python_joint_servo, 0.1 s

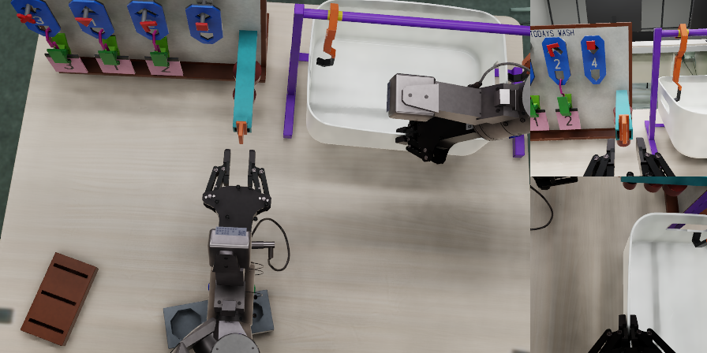R joints 36 46 -49 -85 0 17 65, 442 -158 135, 10 51 -86, 99 -2 10, 3. L joints 9 11 52 -81 1 -22 55, 393 62 138, 100 2 0, 2 -100 0, 25. Camera 124 9 975, 28 2 -96, 7 -100 0
right.servo_j([0.635, 0.804, -0.848, -1.491, -0.005, 0.291, 1.130])
right.gripper.move(0.003)
left.servo_j([0.161, 0.188, 0.912, -1.413, 0.024, -0.378, 0.957])
left.gripper.move(0.025)

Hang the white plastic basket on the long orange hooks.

right.servo_j([0.683, 0.802, -0.892, -1.460, 0.014, 0.285, 1.126])
right.gripper.move(0.000)
left.gripper.move(0.026)
